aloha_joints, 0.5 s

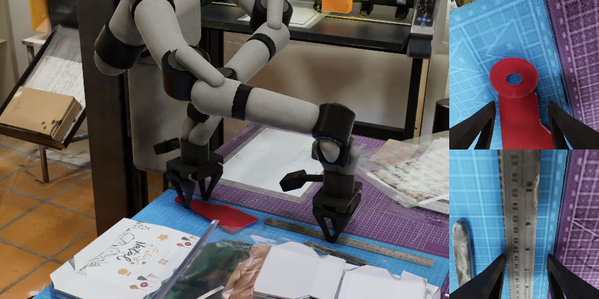R joints -56 41 -42 -59 -64 -79 -47, 531 -300 12, 0 1 -100, 11 99 1, 39. L joints -70 -23 -87 -82 -24 -16 -76, 237 -284 17, 0 -1 -100, 44 90 -1, 49. Torso joints 529. Base. Camera 748 -1468 738, -32 85 -43, 94 35 0
[-1.225, -0.398, -1.519, -1.432, -0.413, -0.279, -1.331, 0.55, -0.985, 0.707, -0.727, -1.032, -1.112, -1.371, -0.827, 0.44, 0.529, 0.000, 0.000, 0.000]

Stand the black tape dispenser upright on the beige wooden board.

[-1.219, -0.405, -1.524, -1.426, -0.416, -0.290, -1.327, 0.73, -0.998, 0.705, -0.749, -1.022, -1.123, -1.362, -0.800, 0.45, 0.529, 0.000, 0.000, 0.001]
